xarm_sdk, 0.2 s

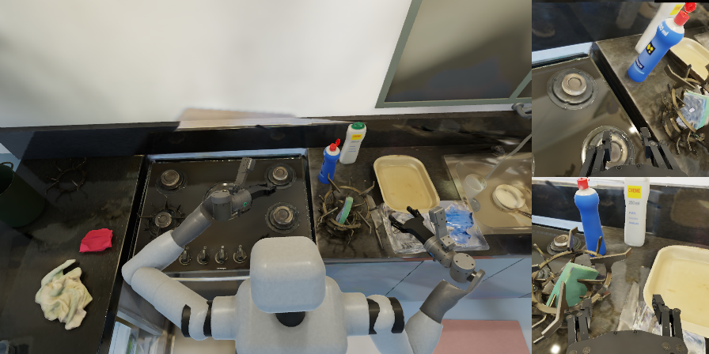R 368 -420 186, 87 40 -28, 42 -91 -1, 72. L 484 44 200, 61 -59 -53, -45 -80 38, 37. Camera -156 37 1229, 55 2 -83, -1 -100 -2
right.set_servo_cartesian([368.2, -419.6, 185.8, -177.7, -73.4, 22.5])
right.set_gripper_position(850)
left.set_servo_cartesian([483.9, 44.2, 199.8, 143.9, -49.2, -0.4])
left.set_gripper_position(430)

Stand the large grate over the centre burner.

left.set_servo_cartesian([466.3, -10.0, 212.0, 151.5, -52.3, -14.3])
left.set_gripper_position(423)
